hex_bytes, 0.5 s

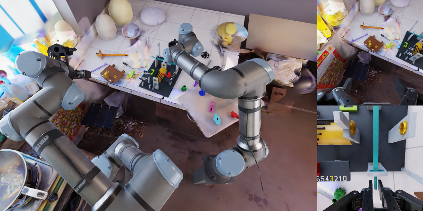R 140 958 831, 1 100 1, 42 -1 91, 15. L -382 627 481, -5 86 50, 100 2 7, 88. Camera 1068, -2 89 47, 100 2 0

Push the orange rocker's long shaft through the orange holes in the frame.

7FF80A696800800800D16800800800800800800000
